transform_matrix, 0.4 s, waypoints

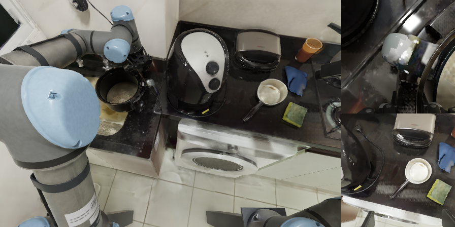R 372 -403 426, 47 1 -88, 2 -100 0, 87. L 657 139 76, -3 -8 -100, -53 85 -5, 31. Camera 89 -4 773, 45 0 -89, 0 -100 0
right matrix: 0.882 0.023 0.470 0.372 0.019 -1.000 0.012 -0.403 0.470 -0.002 -0.883 0.426; gripper: 0.087
left matrix: -0.848 -0.529 -0.032 0.657 -0.526 0.847 -0.081 0.139 0.070 -0.051 -0.996 0.076; gripper: 0.031

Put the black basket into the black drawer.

left matrix: -0.848 -0.530 -0.010 0.628 -0.530 0.848 -0.021 0.138 0.019 -0.012 -1.000 0.134; gripper: 0.000
